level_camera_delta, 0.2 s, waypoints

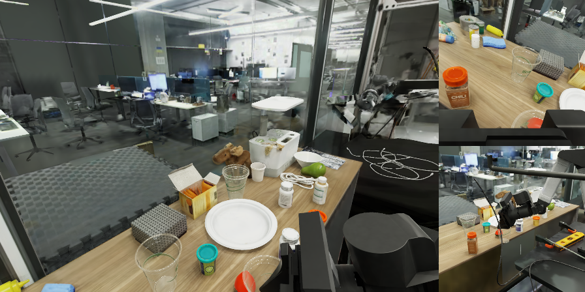R 67 359 228, -86 39 32, 25 -22 94, 28. Camera 472, -1 36 93, 100 2 0

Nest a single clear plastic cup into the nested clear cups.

R497506503500500502501
